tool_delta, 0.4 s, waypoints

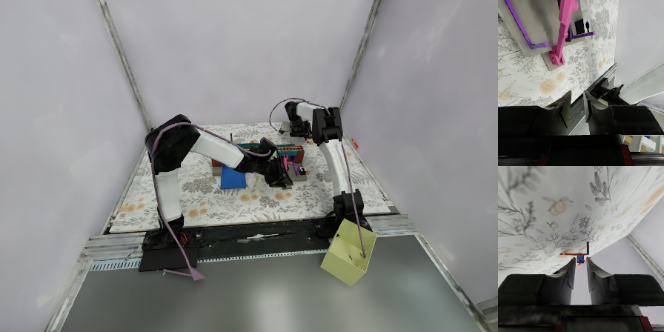R 332 674 962, 42 84 35, 19 -45 87, 22. L 151 619 562, 71 63 32, 69 -71 -14, 28. Camera 707, 0 69 73, 100 0 0

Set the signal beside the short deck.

R498503493500500500478 L500500500500500500501
